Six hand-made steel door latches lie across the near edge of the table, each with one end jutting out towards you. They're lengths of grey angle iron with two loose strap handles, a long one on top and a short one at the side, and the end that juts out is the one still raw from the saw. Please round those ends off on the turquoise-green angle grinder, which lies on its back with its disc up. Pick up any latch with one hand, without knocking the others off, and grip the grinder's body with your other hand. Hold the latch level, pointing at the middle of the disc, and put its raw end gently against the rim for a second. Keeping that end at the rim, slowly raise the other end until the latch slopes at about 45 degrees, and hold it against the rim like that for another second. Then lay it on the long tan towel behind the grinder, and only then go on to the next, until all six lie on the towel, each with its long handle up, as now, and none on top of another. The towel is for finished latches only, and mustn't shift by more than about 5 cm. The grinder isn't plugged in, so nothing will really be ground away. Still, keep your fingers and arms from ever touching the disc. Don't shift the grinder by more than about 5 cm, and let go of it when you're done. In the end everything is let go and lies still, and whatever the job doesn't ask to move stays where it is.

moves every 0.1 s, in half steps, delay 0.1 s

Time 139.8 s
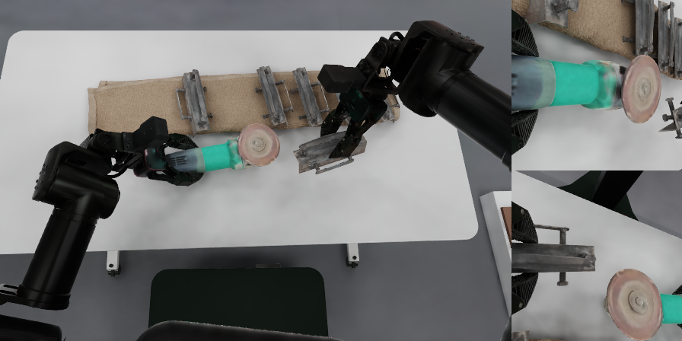C572 R553697325467586462472530591034e599605276 L481715323570569515522500402059e421660229

R497496535500522502490
R497498523500514500490
R490500512500512500490
R483500508500512502490e505508495
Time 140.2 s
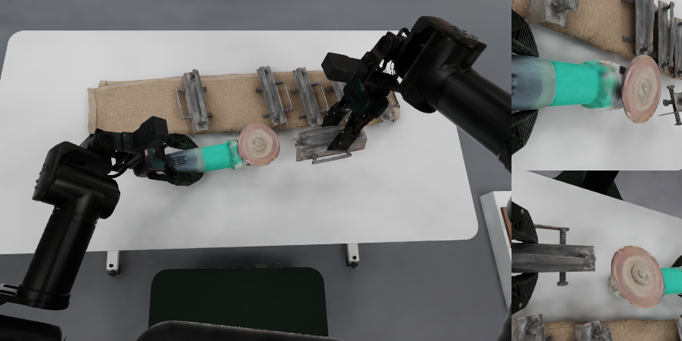C572 R552698330463587466484530594034e598606276 L481715323570569515522500402059e421660229

R482500505500512502490e507508493
R482500505500512502490
R482500503500512502490
R482500505500512502490
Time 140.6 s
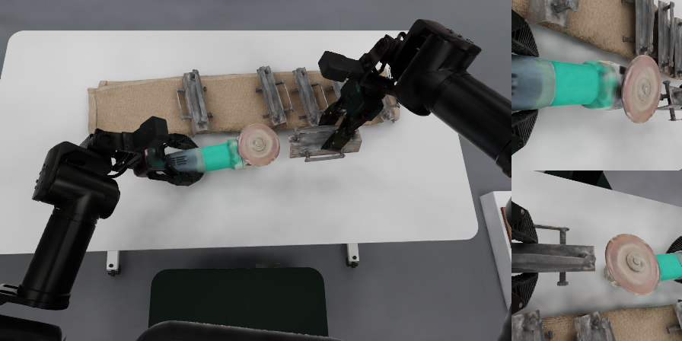C572 R549699331460586470492529595034e599607276 L481715323570569515522500402059e421660229

R490498503500506502490
R494494503
R497494505
R497494505
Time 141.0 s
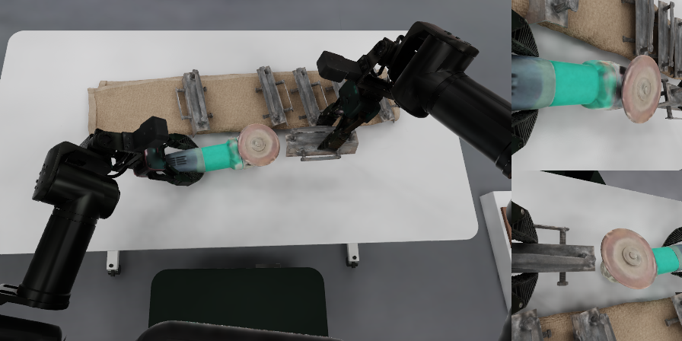C572 R548699331459586471494529595034e599607275 L481715323570569515522500402059e421660229

R497494505
R496494503
R498496502
R498496502
hold
R494498499
R488500498
R483500496
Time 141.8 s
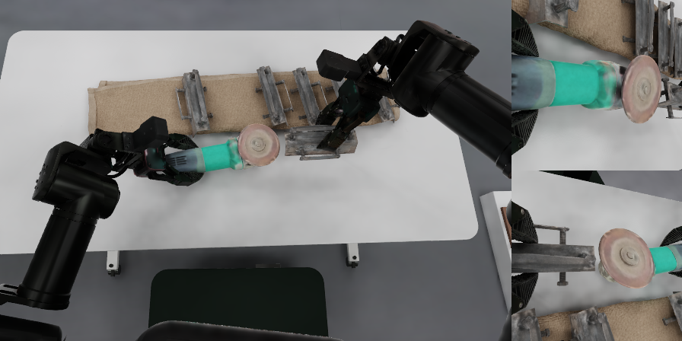C572 R547699331458586471495529595034e599607276 L481715323570569515522500402059e421660229

R490500497
R492500499
R490500499
R488498500
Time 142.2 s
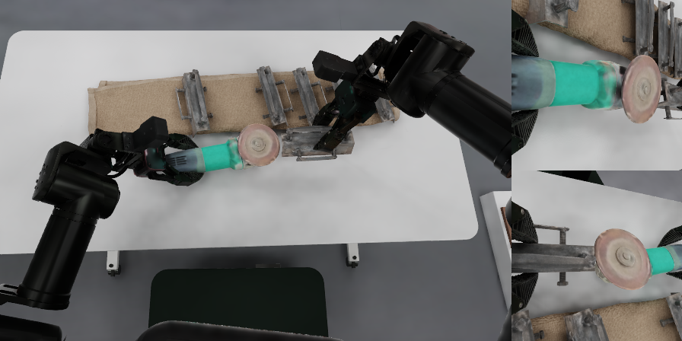C572 R545699330458586471495529595034e598607276 L481715323570569515522500402059e421660229

R488498500
R494500501
R496500501
R496500501
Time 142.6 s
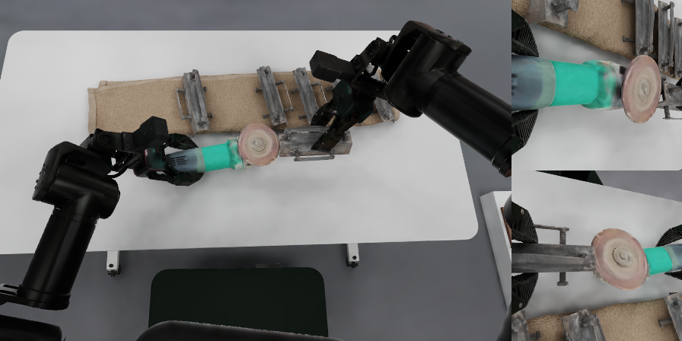C572 R544699330458586471495530595034e598607276 L481715323570569515522500402059e421660229

R496500501
R496500501
R496500501
R496500501
R496500501
R496500501
R496500501
R496500501
R496500501
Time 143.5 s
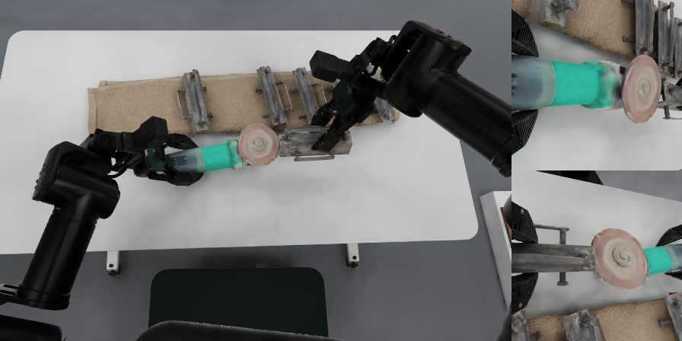C572 R544699330458586471495530595034e598607276 L481715323570569515522500402059e421660229

R496500501
R496500501
R496500501
hold
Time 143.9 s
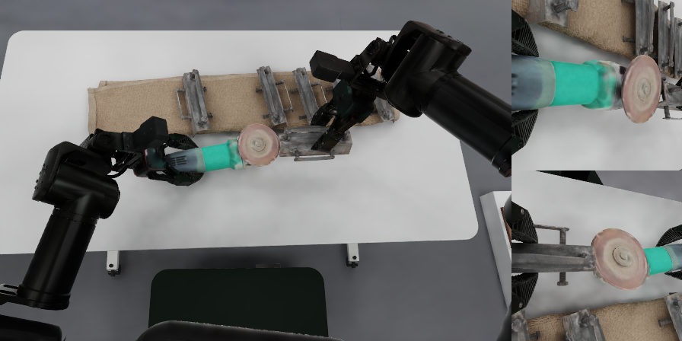C572 R544699330458586471495530595034e598607276 L481715323570569515522500402059e421660229

R496500499
hold
R496500501
R496496501
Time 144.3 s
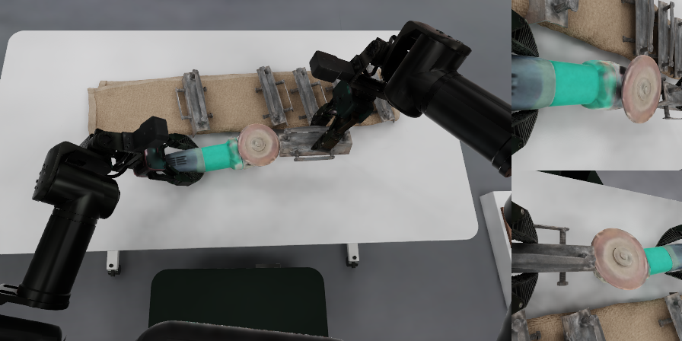C572 R544699330458586471495529595034e598607276 L481715323570569515522500402059e421660229

R496494501501500496490
R496490501500500488490
R496486501502498484490
R496484501503498479490
R496482499503498477490
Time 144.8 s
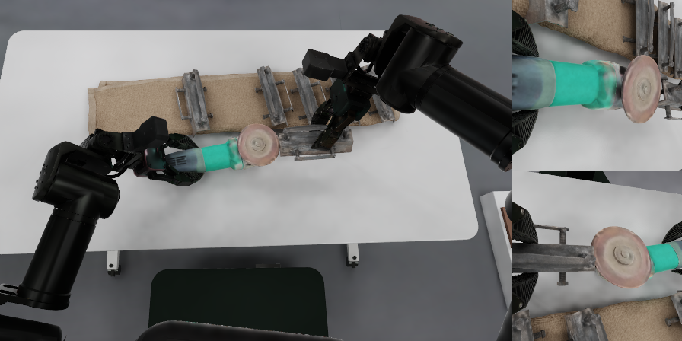C572 R545697330468591472499529596034e596604278 L481715323570569515522500402059e421660229

R494482499501498478490
R494482499501498478490
R494482501501498478490
R492482499501498478490
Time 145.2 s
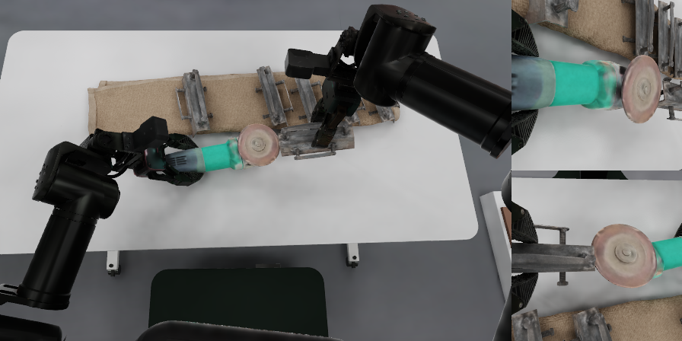C572 R544694330486595473505528596034e590598282 L481715323570569515522500402059e421660229

R492482499503498477490
R490482499503496477490
R490482499501496478490
R490484499501498478490
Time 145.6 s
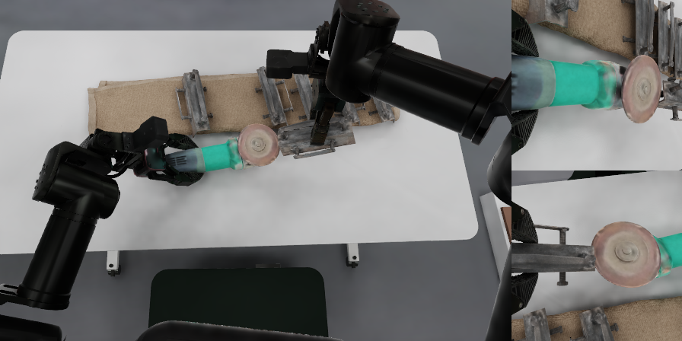C572 R544691330500596473508527596034e583595284 L481715323570569515522500402059e421660229

R490484501501498478490e453496513
R490486501503498477490e451498513
R492488499503500477490
R492490501501500478490
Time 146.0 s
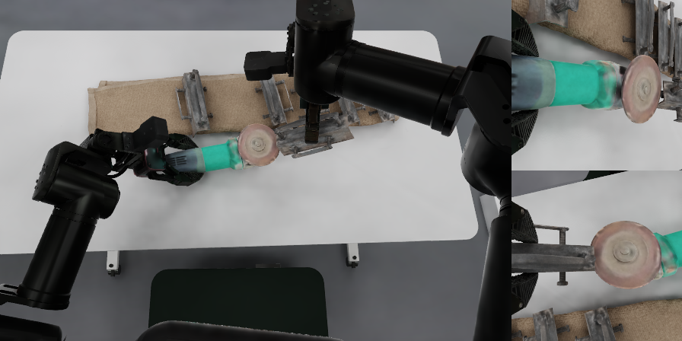C572 R542687330515596474512524596034e574593287 L481715323570569515522500402059e421660229

R492490501501500478490
R492490503503498479490
R492492503502498484490
R494496501501500490490
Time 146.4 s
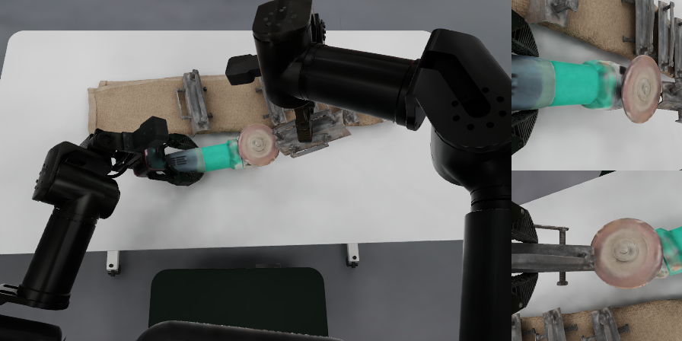C572 R540685330529592475515522596034e564592288 L481715323570569515522500402059e421660229

R498498500
hold
hold
hold
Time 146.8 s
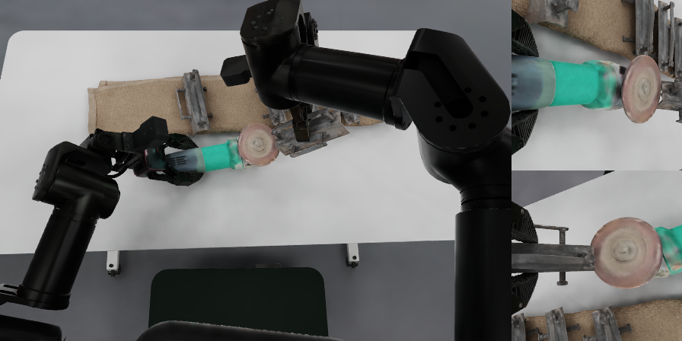C572 R540685330530592475515521596034e562592289 L481715323570569515522500402059e421660229

hold
hold
hold
hold
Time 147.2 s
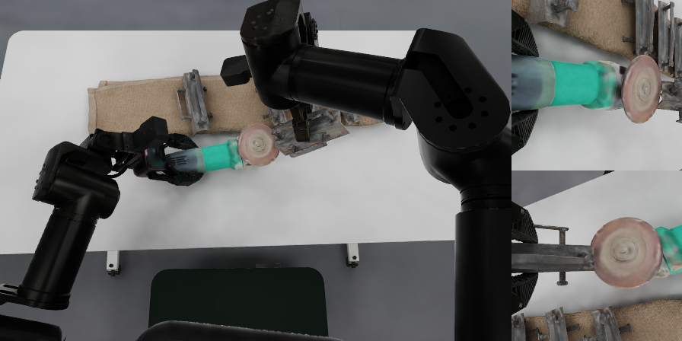C572 R540685330530592475515521596034e562592289 L481715323570569515522500402059e421660229

hold
hold
hold
hold
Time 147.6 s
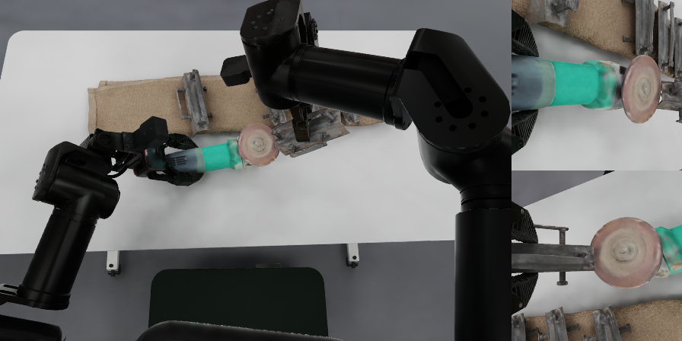C572 R540685330530592475515521596034e562592289 L481715323570569515522500402059e421660229

hold
hold
hold
R508492503500502500490
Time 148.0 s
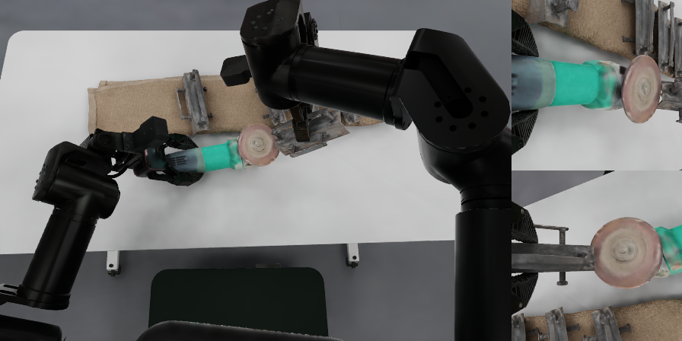C572 R540685330530592475515521596034e563592289 L481715323570569515522500402059e421660229

R518484501500504502490
R518480514501514510490
R514480528504524516490
R500488540507530521490
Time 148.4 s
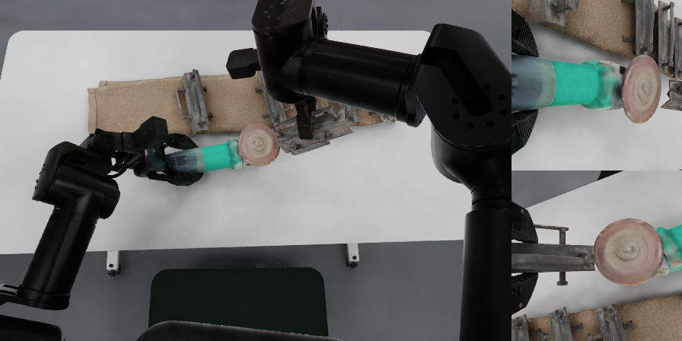C572 R541681332521594474521522595034e565591288 L481715323570569515522500402059e421660229

R488498542505534523490
R482504541506534525490
R480508543508532525490
R478508542508532525490
